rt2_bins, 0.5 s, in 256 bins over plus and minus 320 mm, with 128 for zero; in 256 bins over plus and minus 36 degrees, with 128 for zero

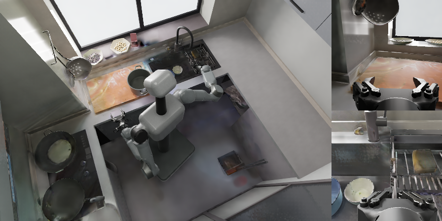R 337 -787 26, 72 -26 -64, -35 -94 0, 11. L 415 194 173, 95 -19 -24, -19 -98 3, 89. Camera -395 335 1776, 28 -27 -92, -69 -72 0

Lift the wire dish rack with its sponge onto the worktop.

0 122 121 154 128 128 117 255 128 128 128 128 128 128 0
